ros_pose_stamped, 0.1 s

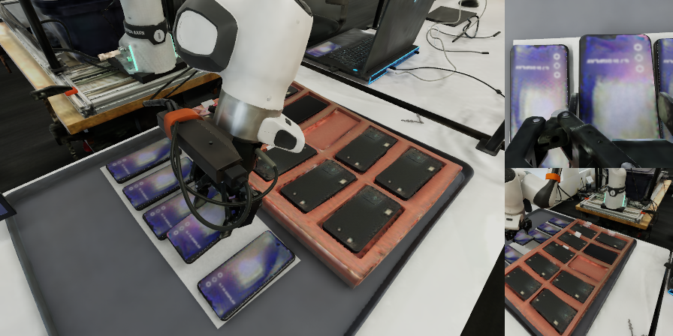R 618 -308 68, -4 -41 -91, -99 13 -2, 75. Camera 858 -480 466, -47 54 -69, 74 67 2
pose: {position: {x: 0.6178, y: -0.3079, z: 0.0675}, orientation: {x: 0.642, y: -0.737, z: 0.146, w: 0.155}}
gripper: {position: 0.0750}

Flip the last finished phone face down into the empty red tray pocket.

pose: {position: {x: 0.6152, y: -0.2957, z: 0.0764}, orientation: {x: 0.637, y: -0.765, z: 0.077, w: 0.051}}
gripper: {position: 0.0442}
